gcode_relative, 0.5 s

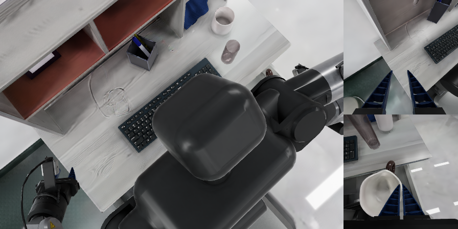R 17 -489 58, 62 -15 -77, -23 -97 0, 5. L 284 320 199, 51 -36 -79, -57 -82 0, 38. Camera 48 69 1246, 14 -12 -98, -66 -75 0

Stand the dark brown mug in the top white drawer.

T1 G91 G1 X-2.2 Y-3.5 Z-71.4 A-0.4 B-0.3 C0.0 S0.0
T2 G91 G1 X0.0 Y0.0 Z0.0 A0.0 B0.0 C0.0 S38.2
